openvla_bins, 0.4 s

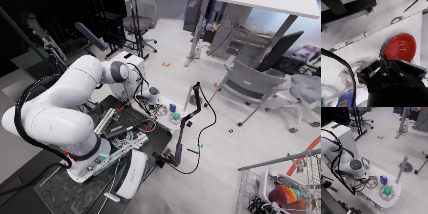R -107 2 1223, -15 37 92, -55 -80 23, 8. Camera 1035, 1 -56 -83

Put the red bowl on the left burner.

128 121 118 128 128 128 0
